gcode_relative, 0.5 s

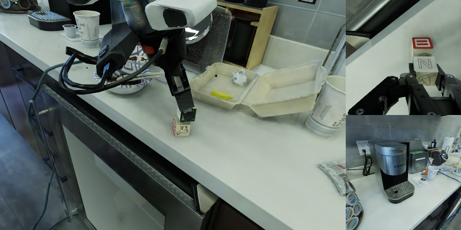R 516 -470 58, 29 -24 -93, 64 77 0, 31. Camera 206 -681 299, 65 51 -57, 66 -74 9

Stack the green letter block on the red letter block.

G91 G1 X0.0 Y0.0 Z0.0 A0.0 B0.0 C0.0 S0.0
